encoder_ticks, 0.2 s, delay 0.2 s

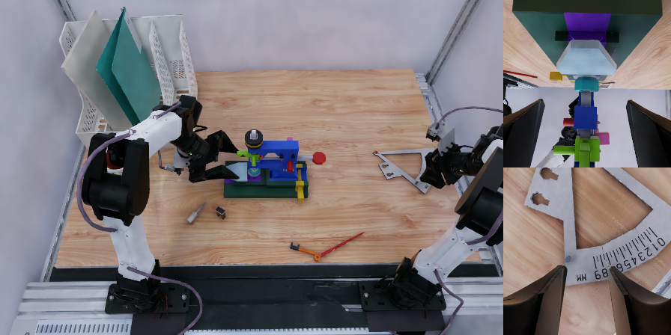R joints -37 98 61 -38 -40 -73, 316 -440 58, 54 40 -74, 64 -77 5, 40. L joints -14 106 74 -50 31 -106, 331 105 92, -3 -53 -85, 100 -1 -2, 76. Camera -200 51 920, 53 0 -85, -1 -100 -1
1622,3165,2736,1614,1589,1222,40,1892,3255,2891,1474,2401,848,76

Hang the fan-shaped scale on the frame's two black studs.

1628,3172,2726,1604,1570,1229,40,1892,3255,2891,1474,2401,848,76
